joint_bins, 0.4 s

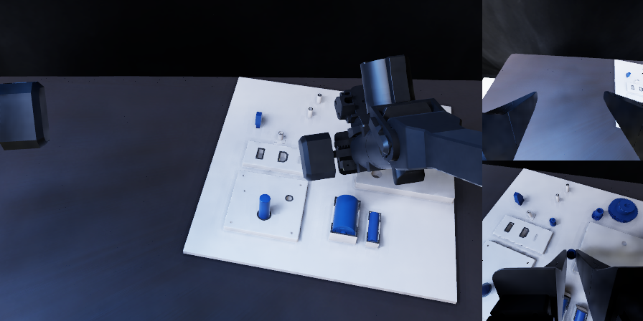R joints 6 101 61 -12 0 0, 444 -207 75, 62 6 -78, 10 -99 0, 9. L joints 0 69 74 -44 -1 0, 350 253 290, 77 1 -63, 1 -100 -1, 86. Camera -103 4 723, 64 -5 -76, -8 -100 0

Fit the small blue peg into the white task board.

165 121 115 134 130 131 5 128 128 128 128 128 128 254
